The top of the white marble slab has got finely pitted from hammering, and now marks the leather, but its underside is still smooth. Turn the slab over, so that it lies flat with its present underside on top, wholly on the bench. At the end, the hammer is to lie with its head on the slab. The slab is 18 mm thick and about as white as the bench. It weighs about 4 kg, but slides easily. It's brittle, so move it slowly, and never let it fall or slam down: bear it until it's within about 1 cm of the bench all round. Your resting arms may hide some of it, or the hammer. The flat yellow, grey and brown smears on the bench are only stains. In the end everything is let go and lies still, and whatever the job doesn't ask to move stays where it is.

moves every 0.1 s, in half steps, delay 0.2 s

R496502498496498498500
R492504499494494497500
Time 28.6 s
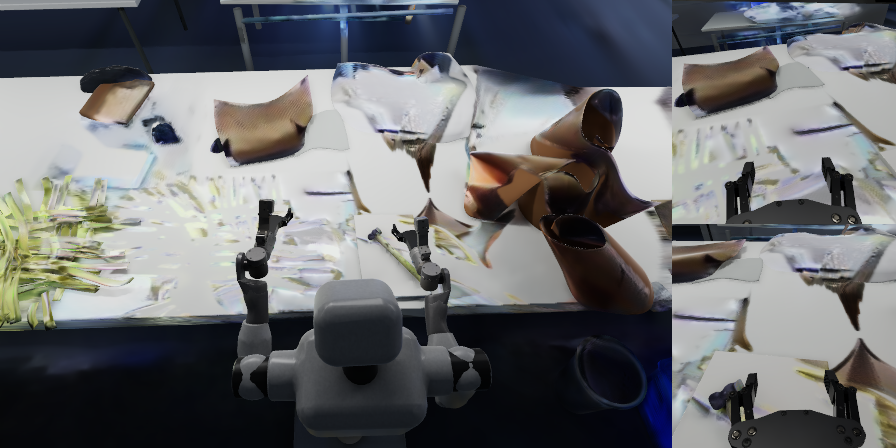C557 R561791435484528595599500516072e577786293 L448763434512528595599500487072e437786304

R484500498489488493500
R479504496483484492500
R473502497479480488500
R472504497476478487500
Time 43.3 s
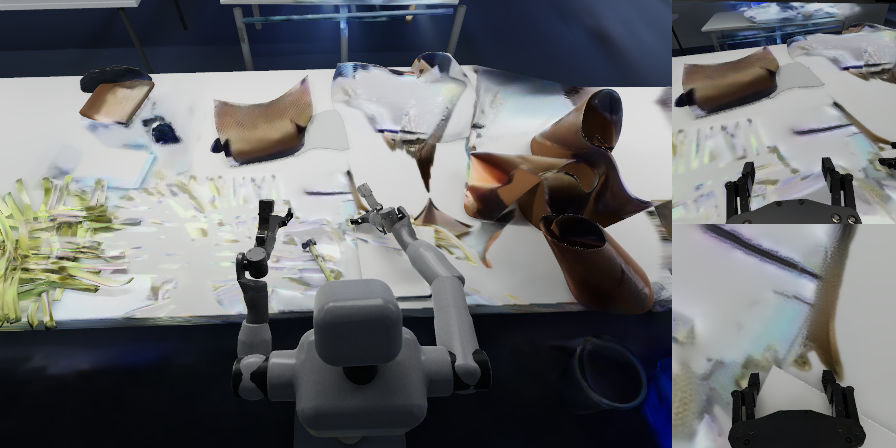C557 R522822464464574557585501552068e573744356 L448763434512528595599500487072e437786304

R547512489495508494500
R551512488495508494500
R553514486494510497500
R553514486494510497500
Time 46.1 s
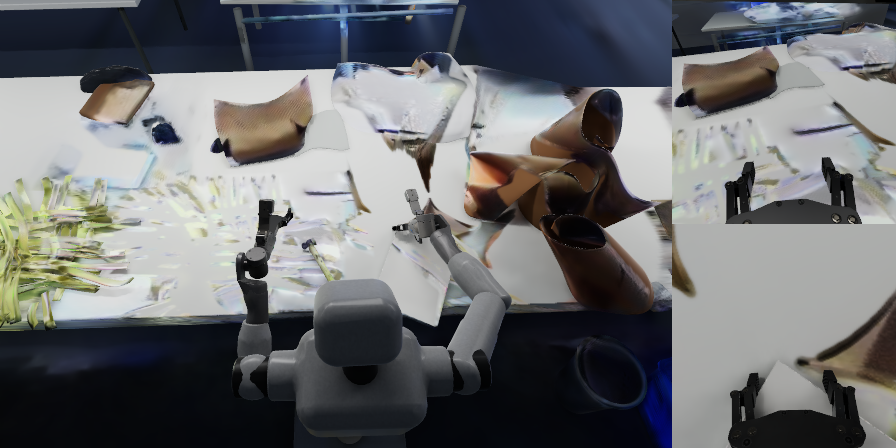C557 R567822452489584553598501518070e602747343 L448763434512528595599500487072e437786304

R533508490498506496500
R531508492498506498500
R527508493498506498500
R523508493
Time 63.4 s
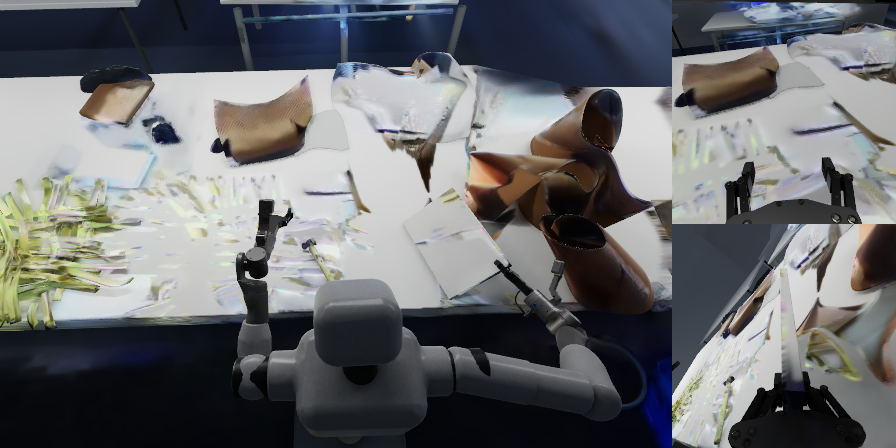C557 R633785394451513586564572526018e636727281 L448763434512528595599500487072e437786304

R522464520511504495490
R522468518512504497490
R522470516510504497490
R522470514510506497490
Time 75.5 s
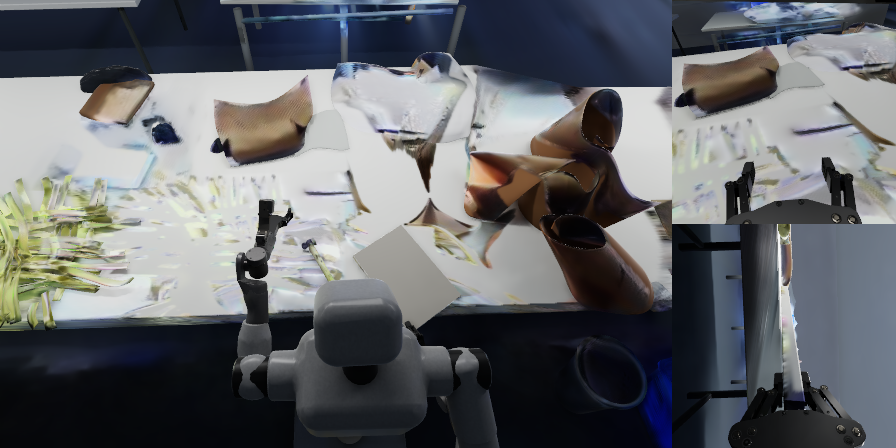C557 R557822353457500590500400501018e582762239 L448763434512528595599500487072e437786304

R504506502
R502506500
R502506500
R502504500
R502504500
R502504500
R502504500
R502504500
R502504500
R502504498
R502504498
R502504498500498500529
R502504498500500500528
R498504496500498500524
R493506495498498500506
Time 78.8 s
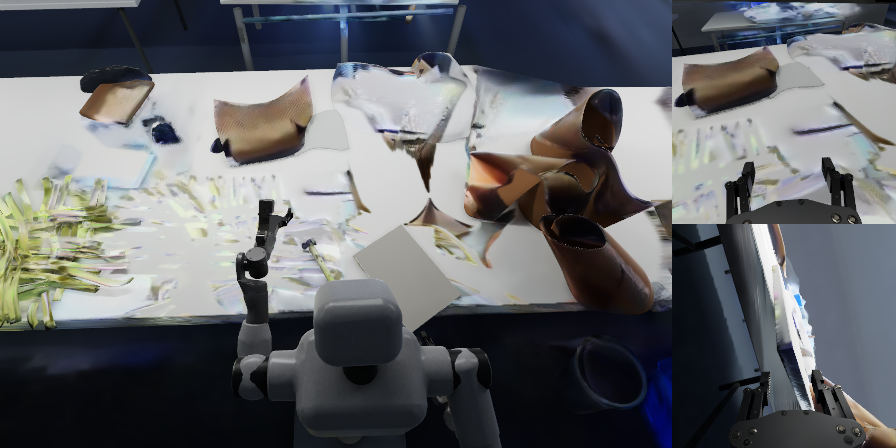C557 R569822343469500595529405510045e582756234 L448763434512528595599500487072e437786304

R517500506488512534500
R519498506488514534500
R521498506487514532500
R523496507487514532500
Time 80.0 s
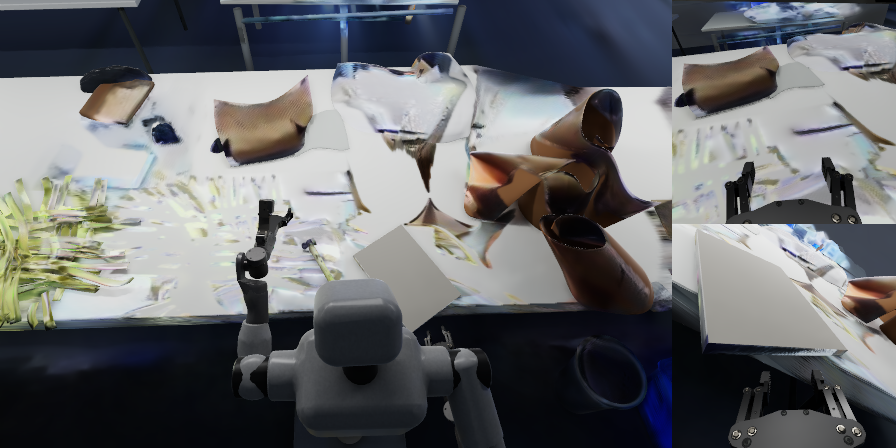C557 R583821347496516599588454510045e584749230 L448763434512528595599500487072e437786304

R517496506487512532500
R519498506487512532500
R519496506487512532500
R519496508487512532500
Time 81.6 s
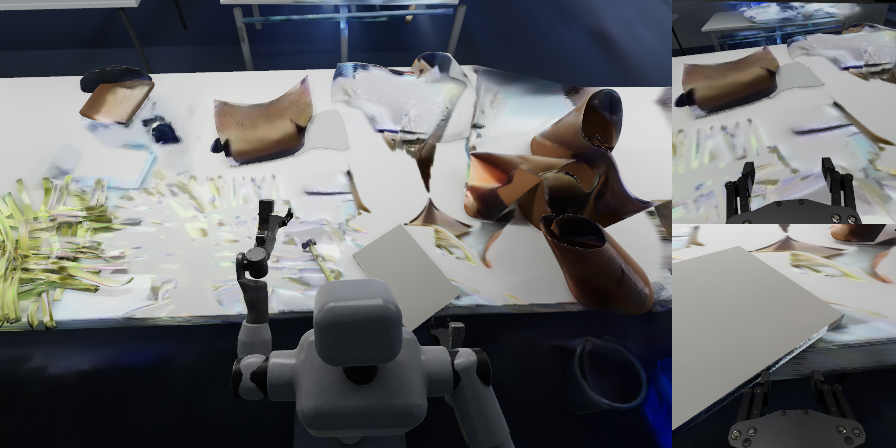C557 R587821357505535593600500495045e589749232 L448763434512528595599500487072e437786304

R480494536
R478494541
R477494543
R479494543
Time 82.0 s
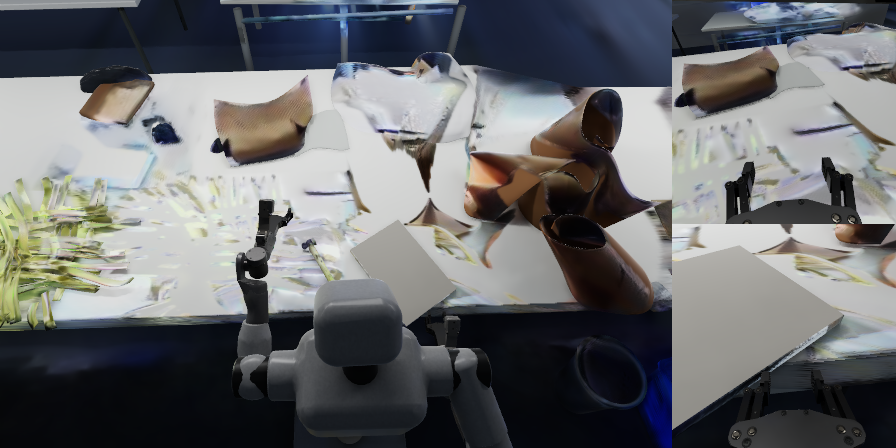C557 R584821363505535593600500495044e589753234 L448763434512528595599500487072e437786304

R479494543
R479494543
R479494543
R478496541
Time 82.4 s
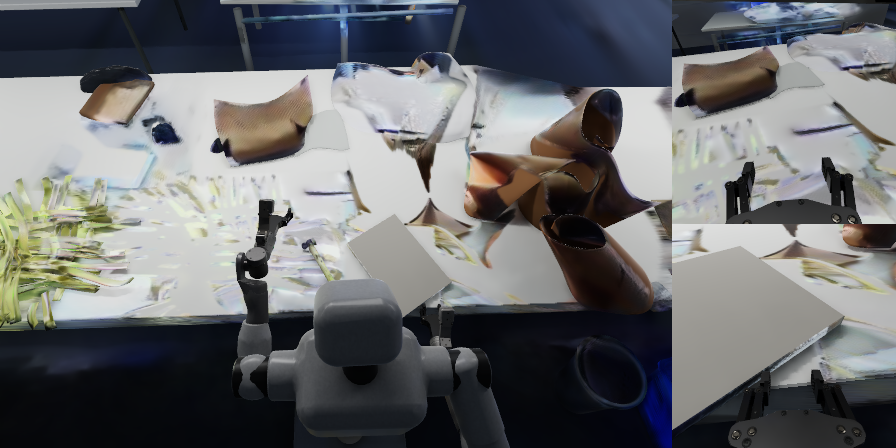C557 R581821370505535594600500495044e588758238 L448763434512528595599500487072e437786304

R478496541
R478496541
R478496541
R485496528
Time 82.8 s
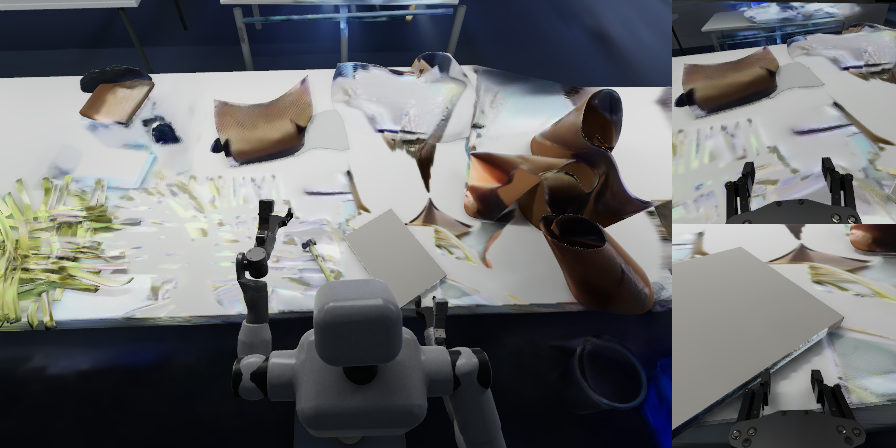C557 R577821377505535594600500495044e587764242 L448763434512528595599500487072e437786304

R487496524
R487498524
R485496526
R488496519
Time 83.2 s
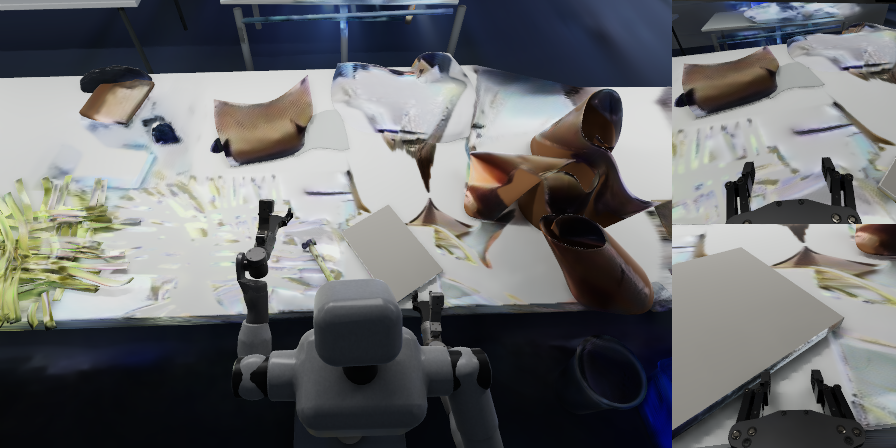C557 R575820382505535594600500495044e586767245 L448763434512528595599500487072e437786304

R490498517
R490498517
R488498517
R488498517
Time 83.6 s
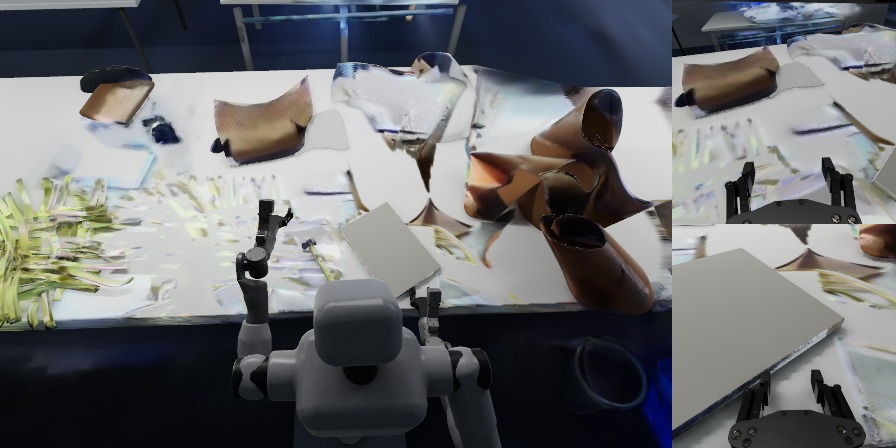C557 R574820385505534594600500495044e585769248 L448763434512528595599500487072e437786304

R491498513
R493498509
R494498505
R496498504
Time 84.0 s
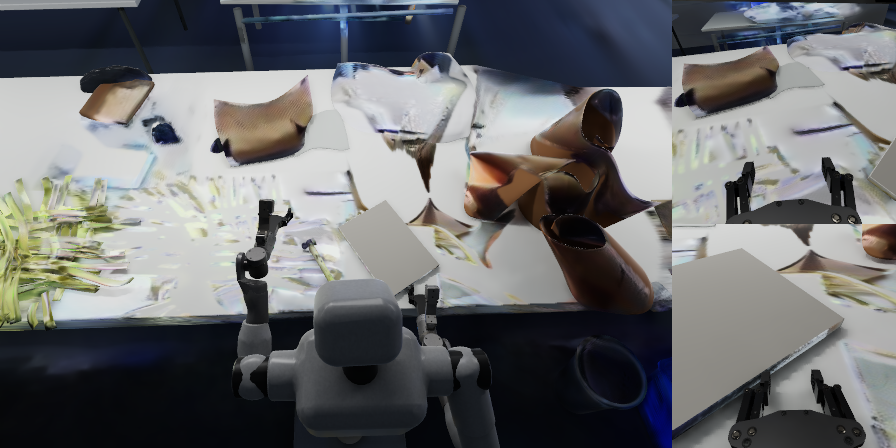C557 R573820386505534594600500495044e585770249 L448763434512528595599500487072e437786304

R496498504
R496498502
R496498502
R496498504
R496498502
R496498502
R496498502
R496498502
R496500502
R496500502
R496476500
R498456496
R489424505498496500500
R479412514494494497500
R464430536494492497500
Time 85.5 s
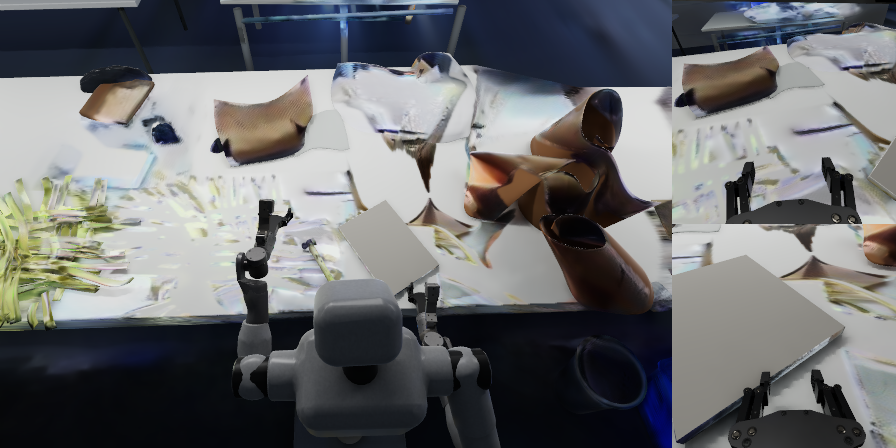C557 R571813386503537593600500497045e585770249 L448763434512528595599500487072e437786304

R453464550494492499500
R446478554492490499500
R462482540496494498500
R460482541496494498500
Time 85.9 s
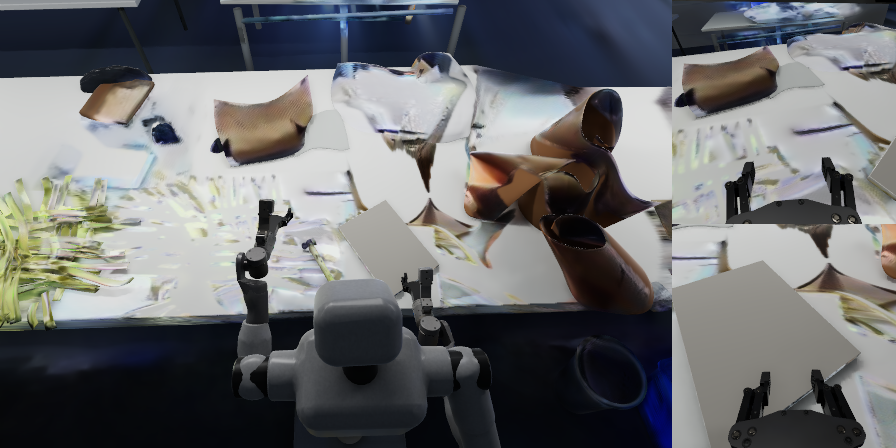C557 R563805394498544590600498503045e586774256 L448763434512528595599500487072e437786304

R451490544492492497500
R444482555492490499500
R460486541496492498500
R456486535496492498500
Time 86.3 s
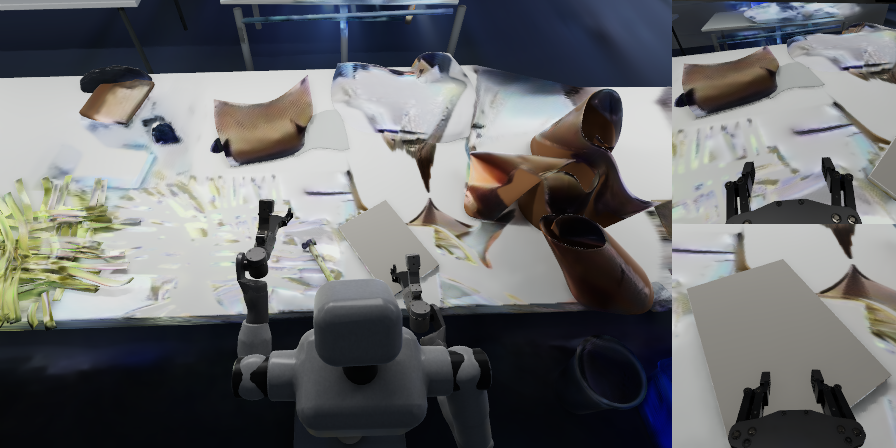C557 R553804401494549587600496509045e583780267 L448763434512528595599500487072e437786304

R444494535490490497500
R434488544490490499500
R455488533494494499500
R453490527494494499500
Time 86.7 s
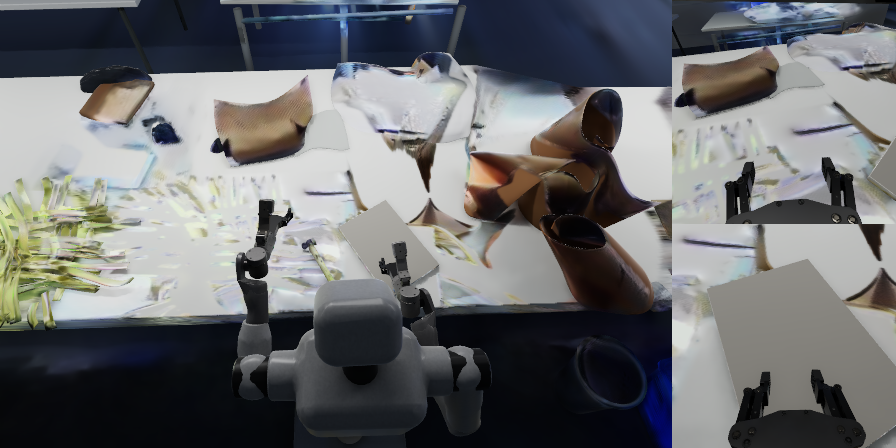C557 R543803408489555583599496516045e579784279 L448763434512528595599500487072e437786304

R440494525490490497500
R429490530490488499500e478504575
R451490526494492499500e492500557
R452492522494492497506
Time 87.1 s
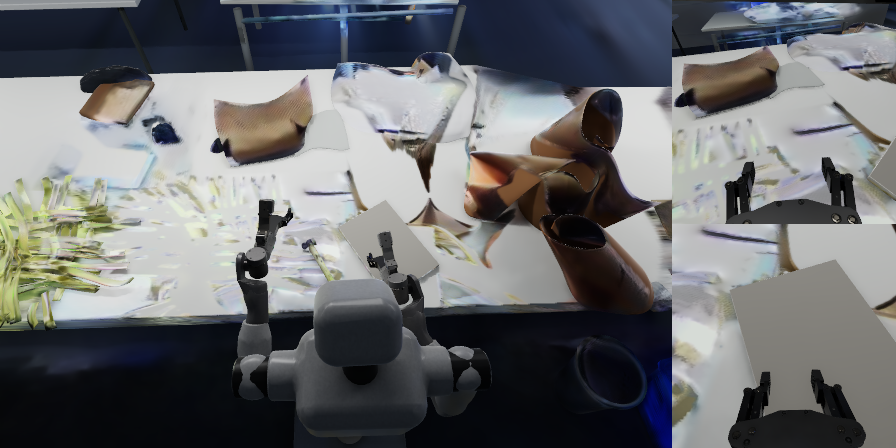C557 R532802413485561578597496522045e573786291 L448763434512528595599500487072e437786304

R438496517490492497506
R424494519490490499500
R445494516494492499500e483492548
R449496514492492499500e503488558
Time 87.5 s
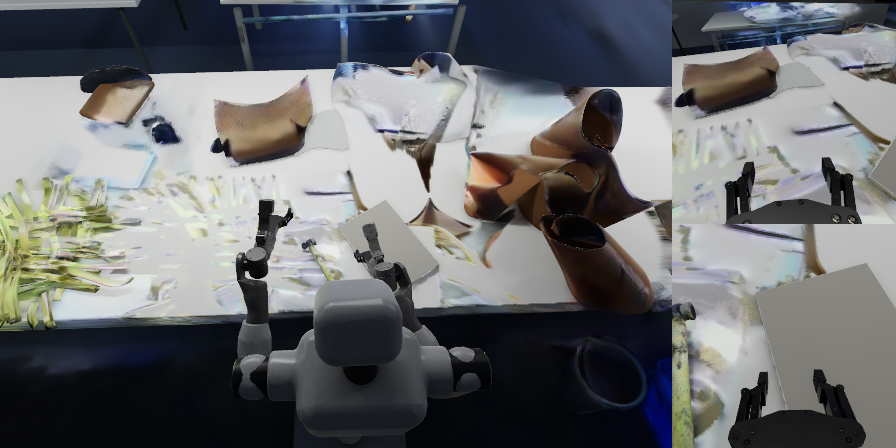C557 R520802416482567572596496528050e569786302 L448763434512528595599500487072e437786304

R441498513489490495500
R429494516491488495500
R453494515495492494500
R451496512494494497506
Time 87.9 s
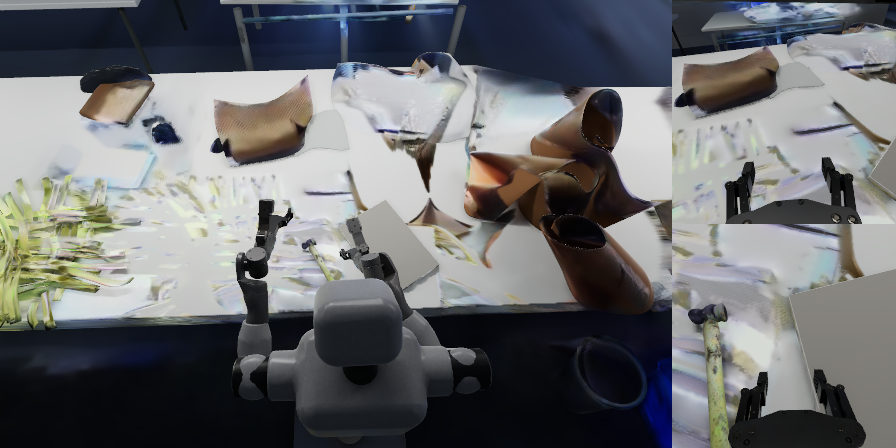C557 R507802417478572566594497535050e567783314 L448763434512528595599500487072e437786304

R437498511490492497506
R425496513490488497500
R451494514494492497500
R451496512494492497500
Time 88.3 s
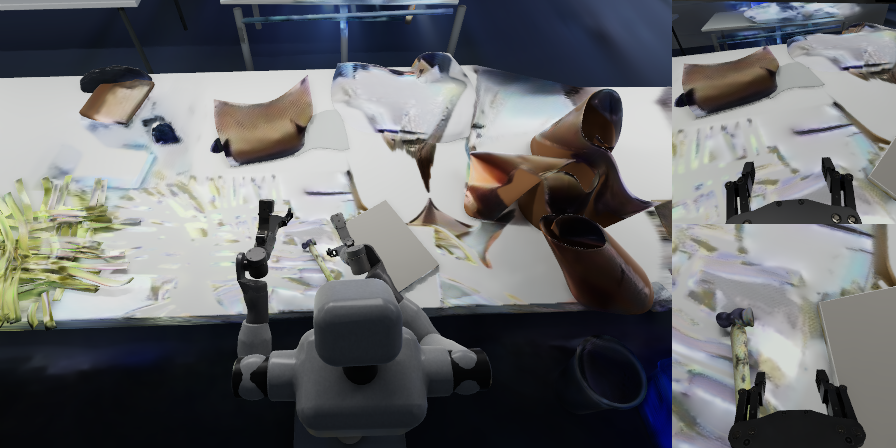C557 R495803419475577559591498541056e564778325 L448763434512528595599500487072e437786304

R445500510492492497500e475466547
R443498510492492497500
R457496513496494496500
R466498506496494498500
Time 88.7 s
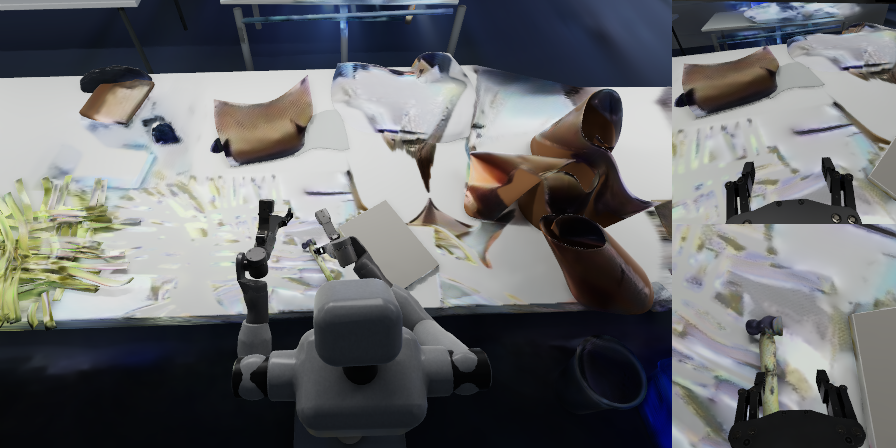C557 R485803421474581553589499545056e559773333 L448763434512528595599500487072e437786304

R478508504e510476531
R486514504e519476530
R501516508500500496500
R496514504
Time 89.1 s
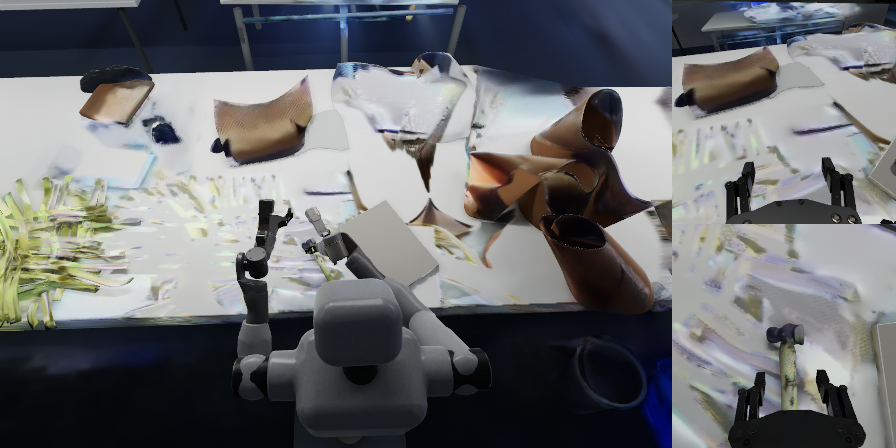C557 R479805421472582550588500548056e557768338 L448763434512528595599500487072e437786304

R492512503e512480521
R490510503e517476526
R501508508502498496500
R498508504
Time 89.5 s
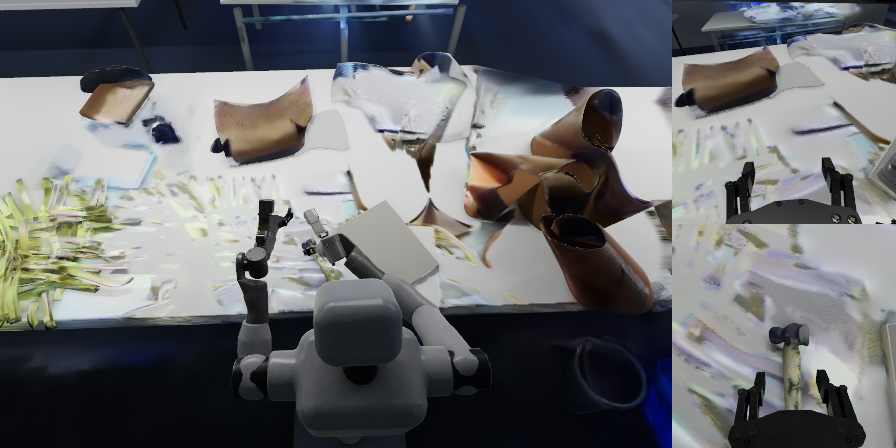C557 R478808421472583549588501548056e559766341 L448763434512528595599500487072e437786304

R498504502
Re507490509
R498498502e507490509
R505498506
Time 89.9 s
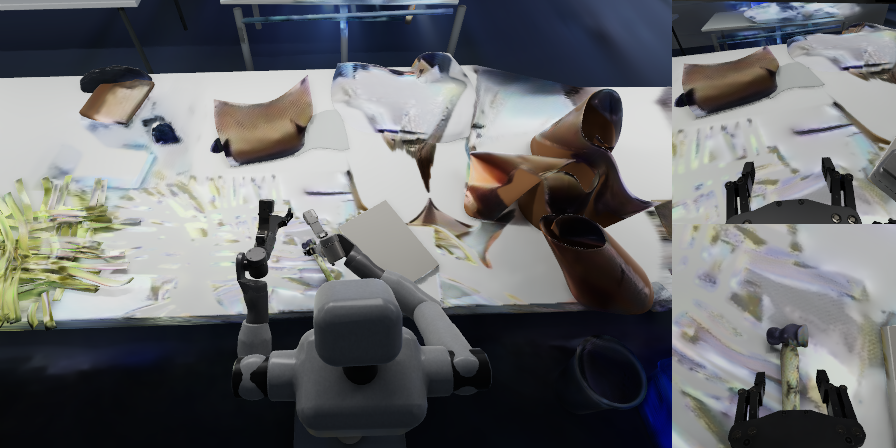C557 R477809421472583548587501549056e560764343 L448763434512528595599500487072e437786304

R504498504
R502498504
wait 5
R500518500
R500538500
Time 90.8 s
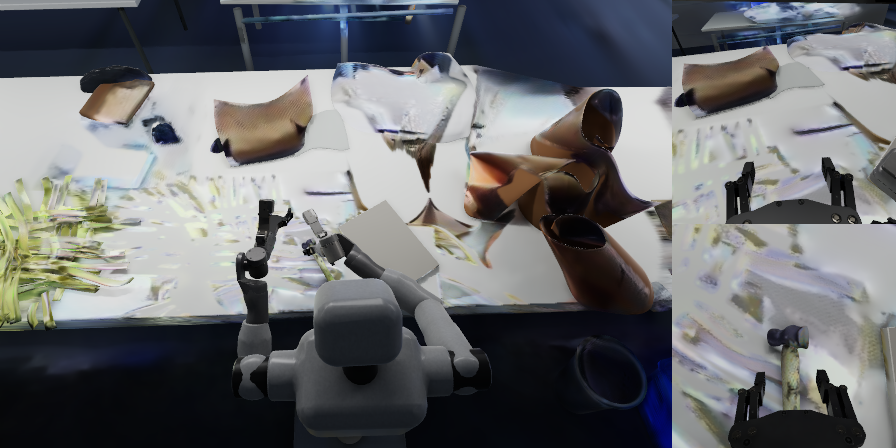C557 R477809422473583549587500549056e561763344 L448763434512528595599500487072e437786304

R502554498
R502560496e511490509
R504550496e511488511
R506532501
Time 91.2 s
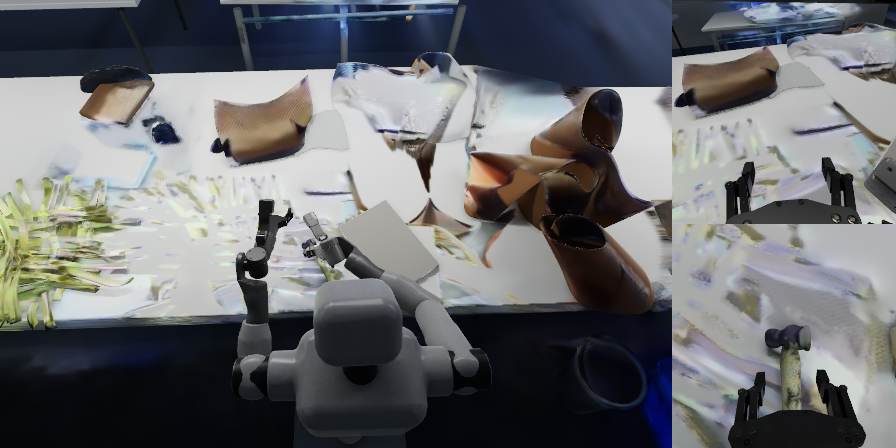C557 R477818421472583549588501548056e562763344 L448763434512528595599500487072e437786304

R500514500500498498460
R500506498500498500460
R498500498500500500460
R498500498500500500475
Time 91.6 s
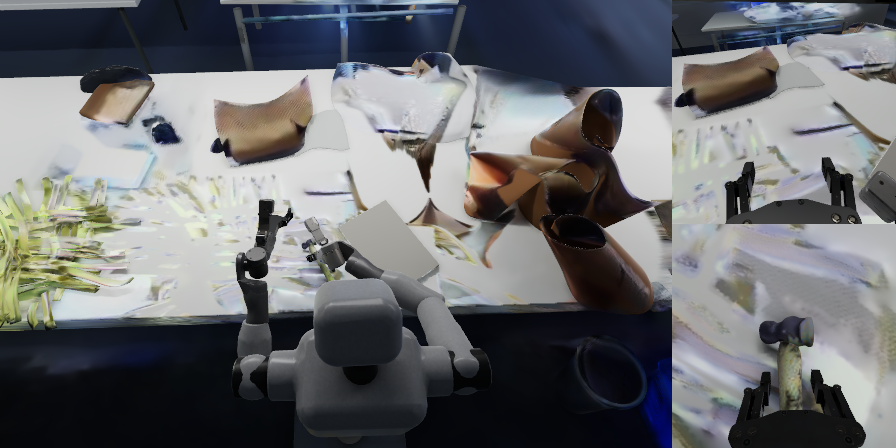C557 R478822422473583549587500549025e563761345 L448763434512528595599500487072e437786304

R498500498500500500476
R498502496500500500476
R498502498500500500476
R498480498
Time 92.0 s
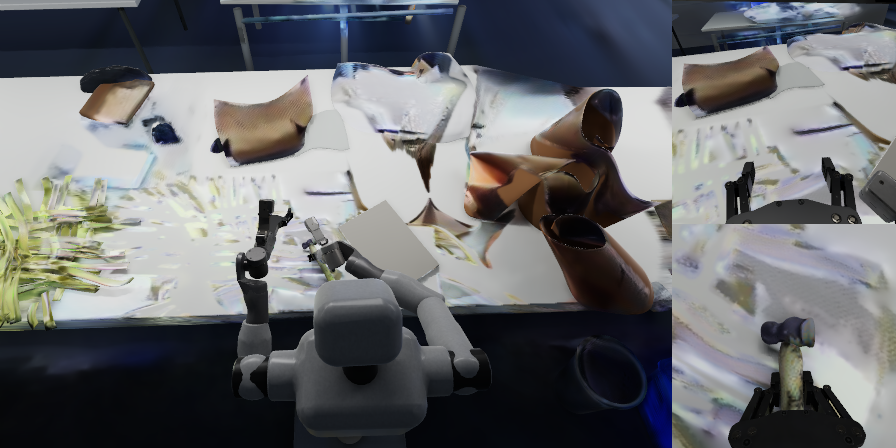C557 R478821422473583549587500549024e563761346 L448763434512528595599500487072e437786304

R498458498
R496432502
R497420506e512474521
R497444508e512476519
R501472512
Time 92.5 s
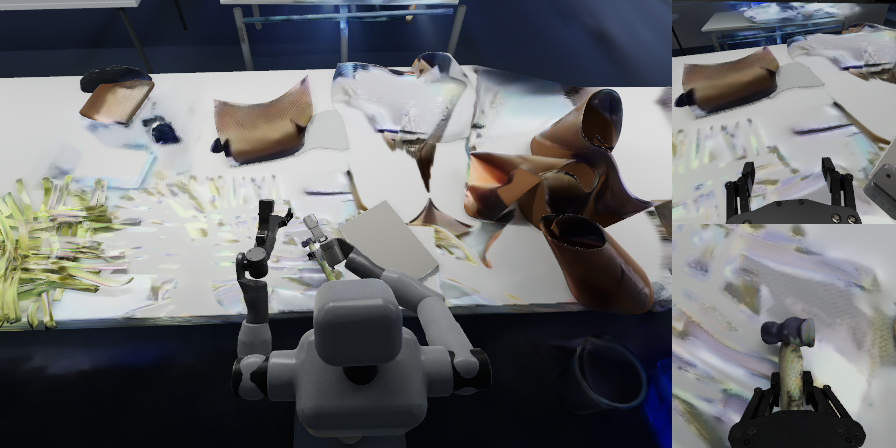C557 R477812420473584547587501548024e563760346 L448763434512528595599500487072e437786304

R502494504
R500496504
R500494502
R500496502
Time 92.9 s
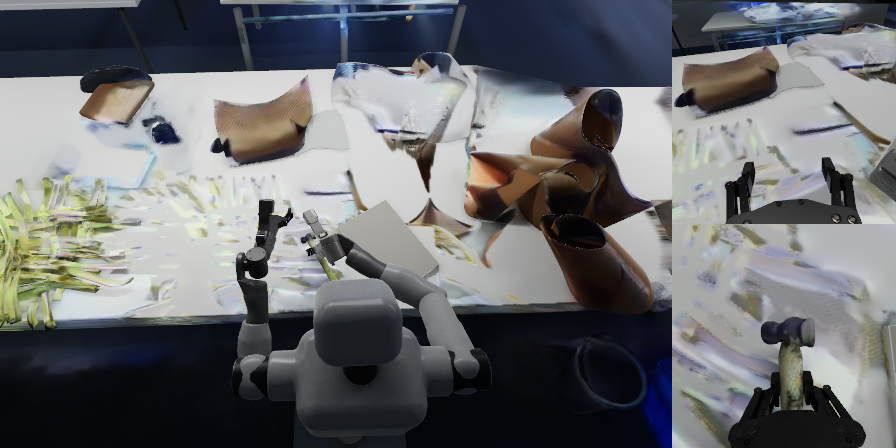C557 R478809421473583549587500549024e564758348 L448763434512528595599500487072e437786304

R500496502
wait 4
R519500508
R538500514
R559500522
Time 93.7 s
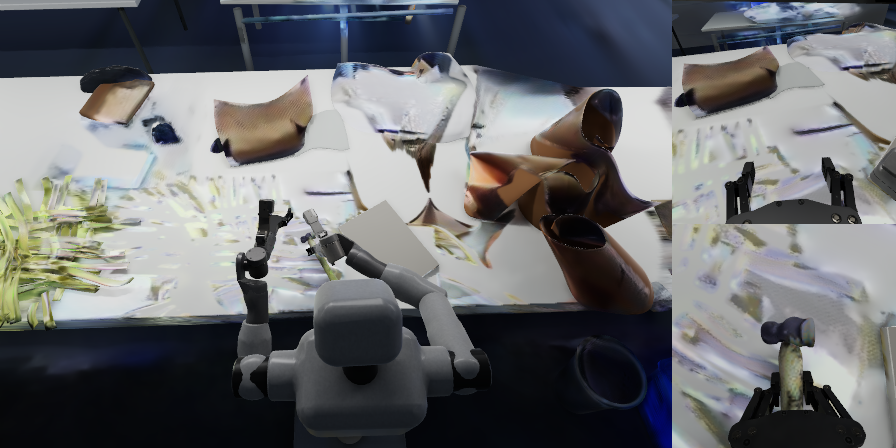C557 R478809422473583549587500549024e566758348 L448763434512528595599500487072e437786304

R567498523e559480509
R567496523e559476509
R567498525
R567500523
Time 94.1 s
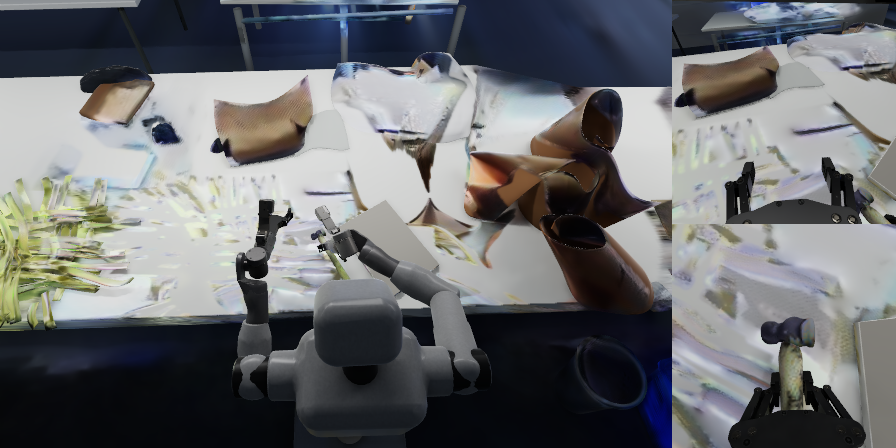C557 R491809426473583549588500548024e575756349 L448763434512528595599500487072e437786304

R573500524
R546500515
R544500515
R554500518e542474501
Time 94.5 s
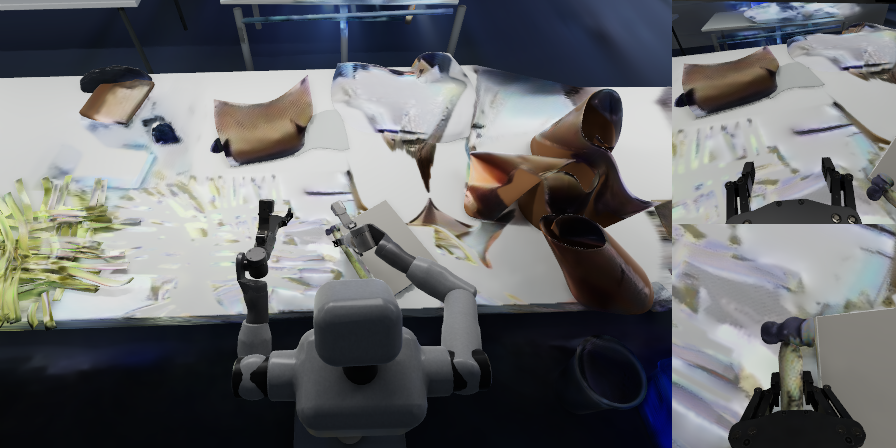C557 R503809430473583549588500548024e585752349 L448763434512528595599500487072e437786304

R578500527e550468500
R550498518
R548500517
R556502518
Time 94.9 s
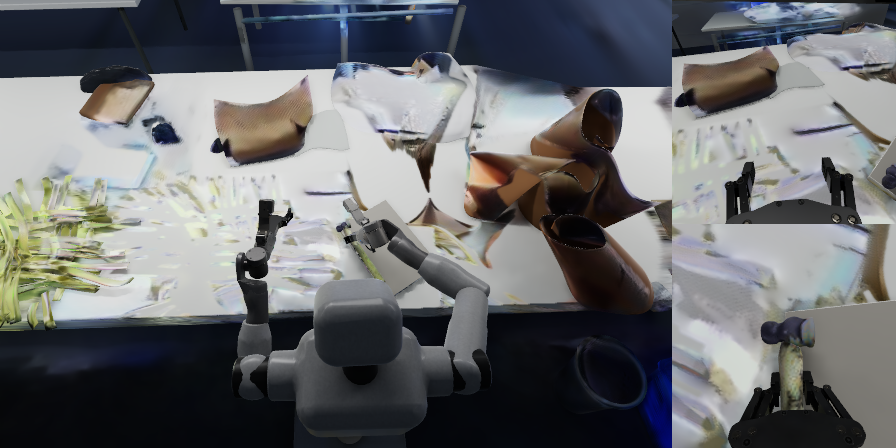C557 R514808434473583549588500548024e592748348 L448763434512528595599500487072e437786304

R577500525
R548500517
R544506515
R546510515e522478498
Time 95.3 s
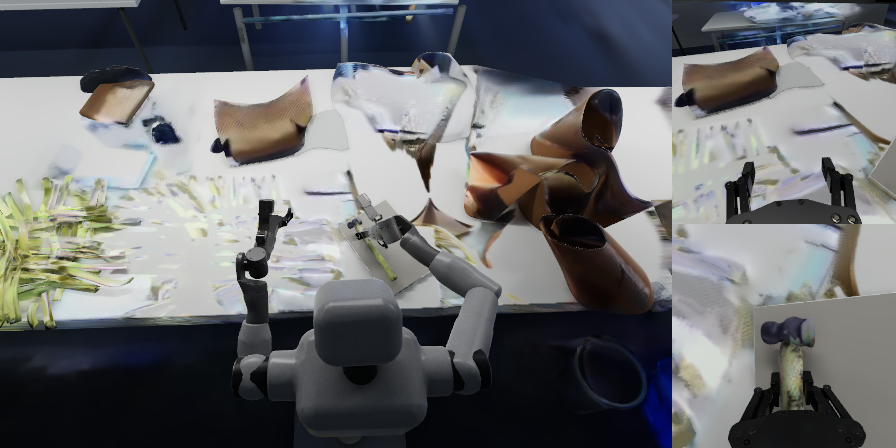C557 R525808438473583549588500548024e598745347 L448763434512528595599500487072e437786304

R561510519e524476497
R548506517
R525516509
R511524505
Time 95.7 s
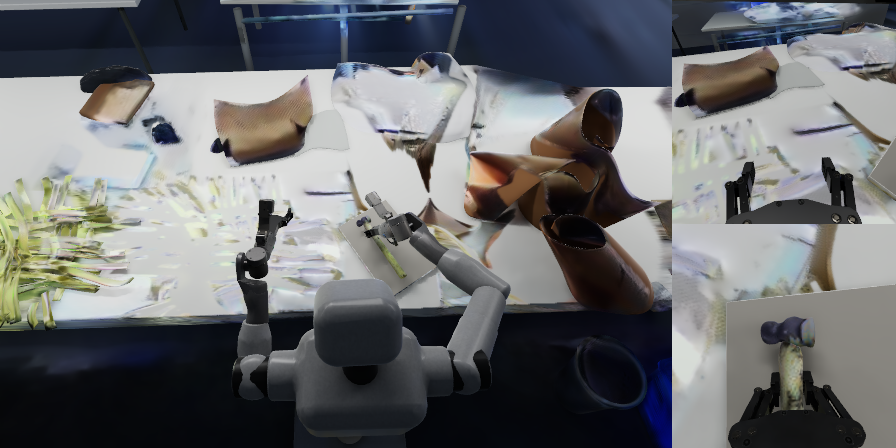C557 R533810440472583549587500549024e601742347 L448763434512528595599500487072e437786304

R504526500
R502524496
R502522498
R502516498
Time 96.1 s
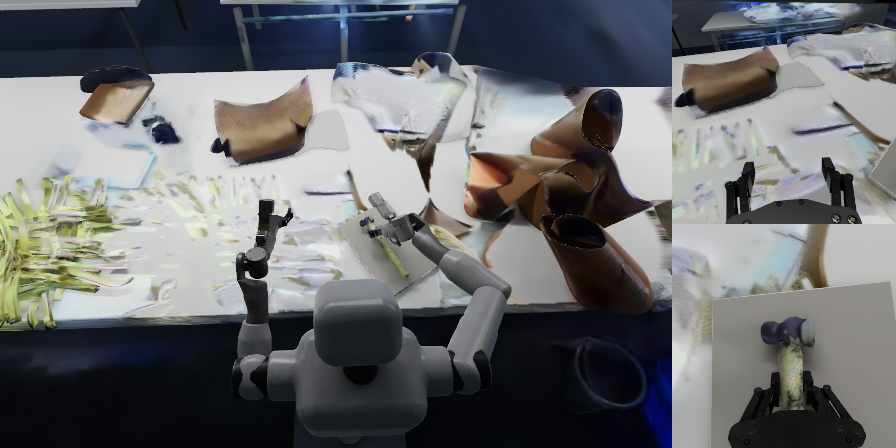C557 R535813441473583549587500549024e601742347 L448763434512528595599500487072e437786304

R500516496
R500518498
R500520496
R502514498
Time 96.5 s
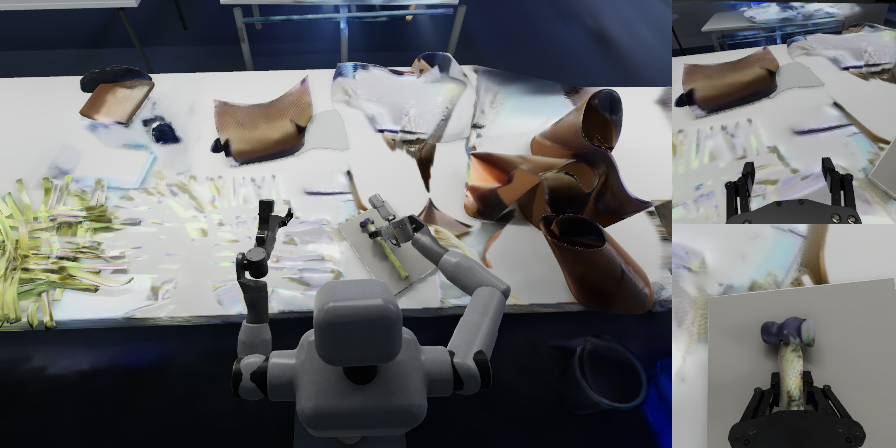C557 R534815441473583549587500549024e601743346 L448763434512528595599500487072e437786304

R502510498
R500506498
R500506498
R500506496
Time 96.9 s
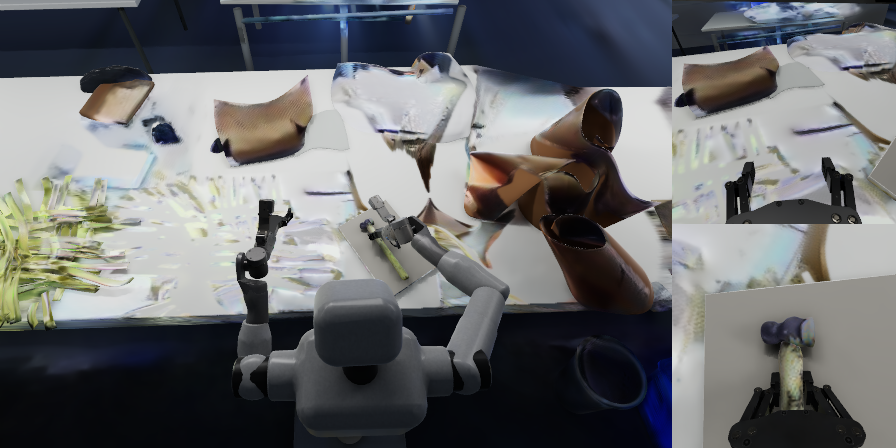C557 R535817441473583549587500549024e601743346 L448763434512528595599500487072e437786304

R500506498
R500504498
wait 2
R500500498500500500536
R500500498500500500536
R502502500500500500531
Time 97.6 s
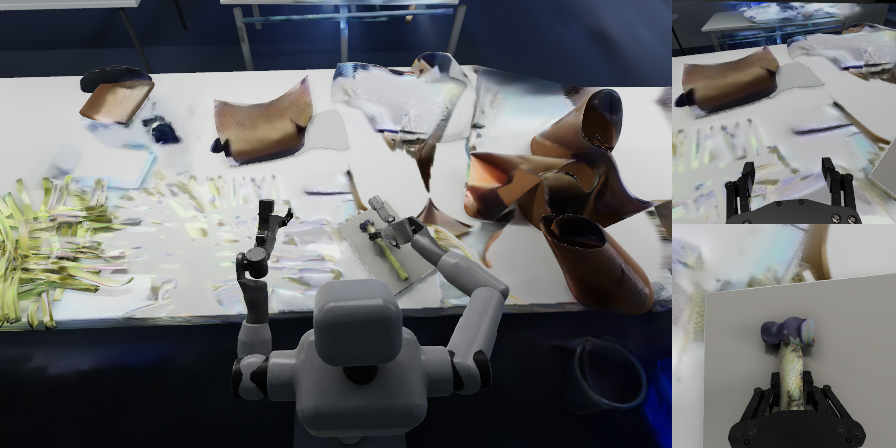C557 R534817441473583549587500549028e600744346 L448763434512528595599500487072e437786304

R504502500500500500511
R504502500
hold
hold
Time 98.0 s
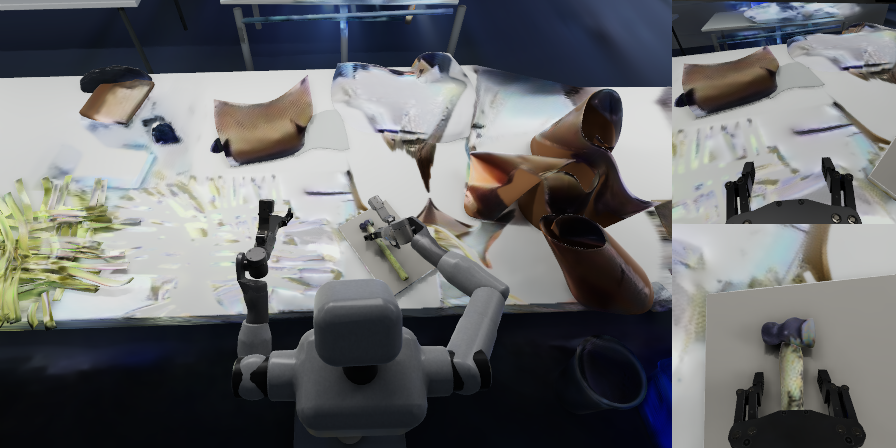C557 R535817441473583549587500549059e601743346 L448763434512528595599500487072e437786304

hold
R502484496
R503468494
R507436487506502503500
R510414481513504505500
R511418469519508510500
